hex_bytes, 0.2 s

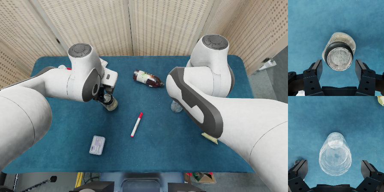R 189 658 296, 0 100 0, -2 0 -100, 85. L -196 707 312, -1 100 0, -20 0 -98, 52. Camera 870, 0 92 39, 100 0 0

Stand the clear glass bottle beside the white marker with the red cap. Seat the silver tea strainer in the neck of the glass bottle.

8008008108008008000007F480C800800800800687
